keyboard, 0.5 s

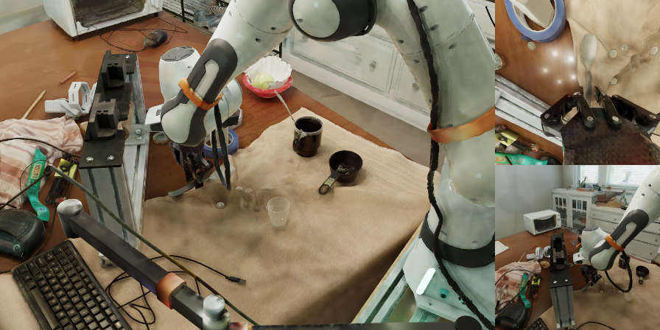R -127 901 987, 4 100 0, 67 -2 -74, 30. Camera 948, 0 65 76, 100 0 0

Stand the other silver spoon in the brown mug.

-
